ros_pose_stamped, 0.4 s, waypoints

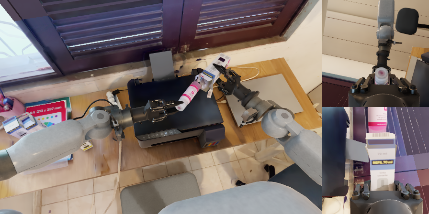R 546 -301 315, 90 42 -10, 14 -8 99, 50. L 409 -123 342, 1 -100 -2, -21 1 -98, 33. Camera 118 13 985, 42 -10 -90, -22 -97 0
right_pose: {position: {x: 0.5465, y: -0.3011, z: 0.3148}, orientation: {x: 0.440, y: 0.596, z: 0.588, w: 0.324}}
right_gripper: {position: 0.0502}
left_pose: {position: {x: 0.4090, y: -0.1234, z: 0.3415}, orientation: {x: 0.079, y: -0.709, z: 0.698, w: 0.069}}
left_gripper: {position: 0.0330}

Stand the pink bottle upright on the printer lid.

right_pose: {position: {x: 0.5400, y: -0.3845, z: 0.2756}, orientation: {x: 0.573, y: 0.450, z: 0.623, w: 0.284}}
right_gripper: {position: 0.0472}
left_pose: {position: {x: 0.4143, y: -0.0883, z: 0.3432}, orientation: {x: 0.293, y: -0.694, z: 0.646, w: 0.123}}
left_gripper: {position: 0.0220}
